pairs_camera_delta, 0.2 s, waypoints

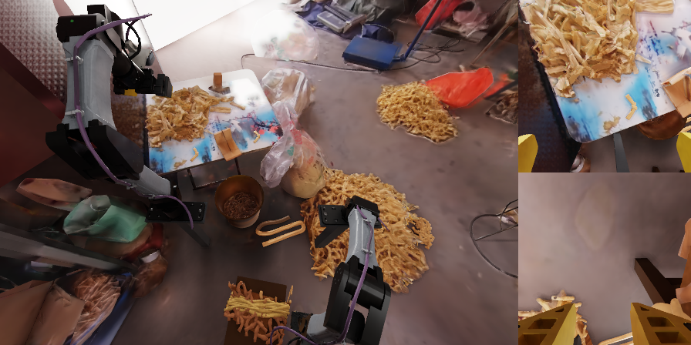R 160 562 769, 2 52 86, -99 -14 10, 34. L -336 -247 638, 1 9 100, 100 4 -1, 93. Camera 1192, 0 -52 -85

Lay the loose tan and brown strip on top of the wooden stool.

R: position x=-4 y=-10 z=-23 rotation rx=-0.3 ry=-1.2 rz=+0.5 grip=+1 | L: position x=+0 y=+0 z=+0
